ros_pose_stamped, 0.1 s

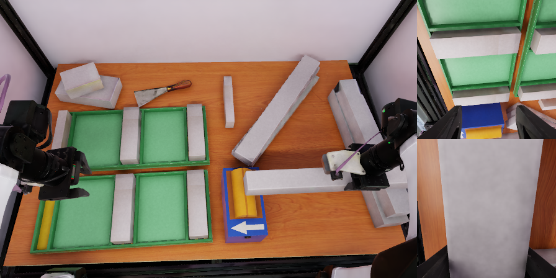R 252 -349 186, 1 17 -99, 100 5 2, 48. L 217 264 233, 10 -28 -96, 99 5 9, 45. Camera -6 1 870, 47 -2 -88, 0 -100 2
right_pose: {position: {x: 0.2520, y: -0.3495, z: 0.1857}, orientation: {x: -0.686, y: -0.722, z: -0.065, w: 0.055}}
right_gripper: {position: 0.0476}
left_pose: {position: {x: 0.2165, y: 0.2641, z: 0.2325}, orientation: {x: 0.685, y: 0.713, z: -0.064, w: 0.134}}
left_gripper: {position: 0.0450}

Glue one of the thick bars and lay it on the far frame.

right_pose: {position: {x: 0.2510, y: -0.3498, z: 0.1842}, orientation: {x: -0.687, y: -0.722, z: -0.062, w: 0.058}}
right_gripper: {position: 0.0428}
left_pose: {position: {x: 0.2169, y: 0.2641, z: 0.2325}, orientation: {x: 0.685, y: 0.713, z: -0.064, w: 0.135}}
left_gripper: {position: 0.0481}
